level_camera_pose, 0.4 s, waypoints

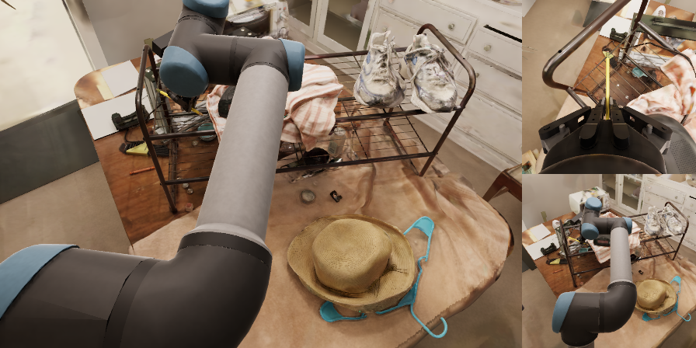R -171 507 638, -28 93 22, 61 0 79, 7. Camera 872, 0 77 64, 100 0 0
R457627409472593522561500579007

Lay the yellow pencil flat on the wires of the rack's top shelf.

R457630409472593522561500579000
